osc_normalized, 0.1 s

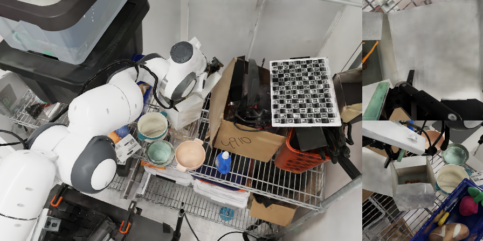R 901 -196 188, 54 -13 -83, 66 -56 51, 88. Camera 158 -366 1038, 51 20 -84, 37 -93 1

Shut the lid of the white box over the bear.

[-0.028, 0.014, 0.019, 0.008, 0.030, 0.010, -1.00]
